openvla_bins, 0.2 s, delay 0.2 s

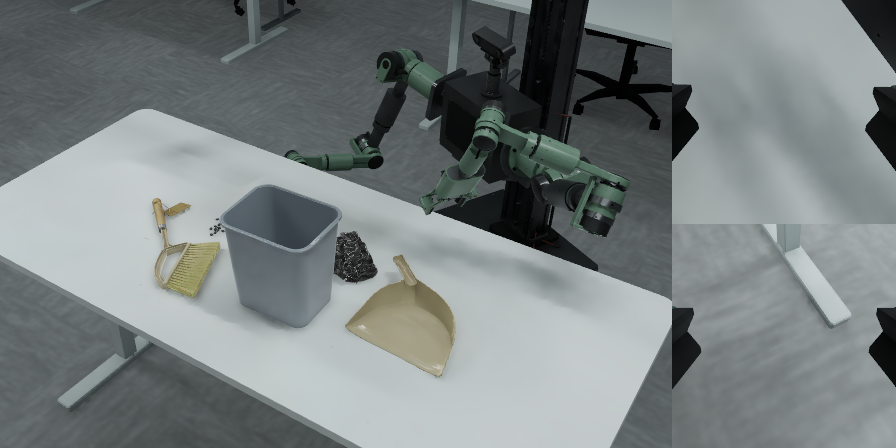R -340 51 2929, -66 75 11, -47 -51 72, 75. L 270 -41 2130, -17 43 89, 93 -22 29, 75. Base. Head 0 17. Camera 1357, 0 -81 -59

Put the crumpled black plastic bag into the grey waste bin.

128 128 128 128 128 128 255 128 128 128 128 128 128 255 135 132 124 128 128
